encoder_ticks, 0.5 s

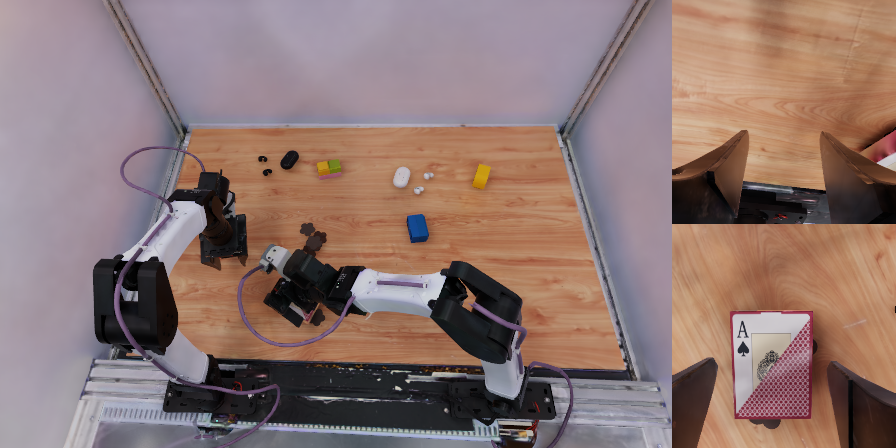R joints 65 111 71 -5 0 1, 209 134 62, 31 64 -71, 90 -44 0, 84. L joints -3 94 67 -53 -3 -13, 287 288 83, 15 3 -99, 17 -99 -1, 52. Camera -144 -19 973, 51 6 -86, 2 -100 -5
2784,3308,2851,1996,2050,2062,84,2011,3119,2807,1441,2017,1906,52

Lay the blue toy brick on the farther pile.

2707,3198,2797,1944,2080,2090,68,2011,3119,2807,1441,2017,1906,52
